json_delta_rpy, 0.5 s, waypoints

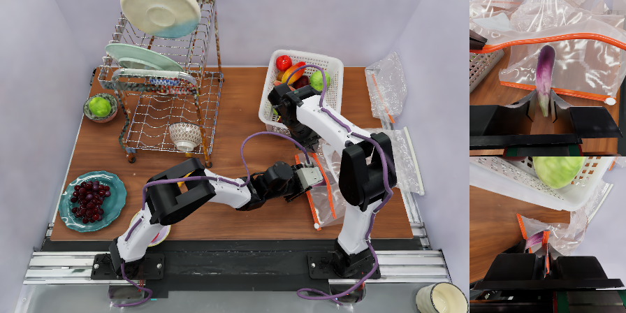R 324 -236 126, 21 -45 -87, 16 -86 49, 2. L 244 -213 37, 36 -84 -41, -93 -33 -14, 26. Camera -171 13 954, 49 -1 -87, 0 -100 1

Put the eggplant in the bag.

{"right": {"position": {"x": -0.3, "y": 0.9, "z": -0.8}, "rotation": {"roll": 0.3, "pitch": 0.1, "yaw": -0.2}, "grip": 0.19}, "left": {"position": {"x": -0.5, "y": -0.9, "z": 2.6}, "rotation": {"roll": -0.7, "pitch": -0.3, "yaw": -0.6}, "grip": 0.00}}
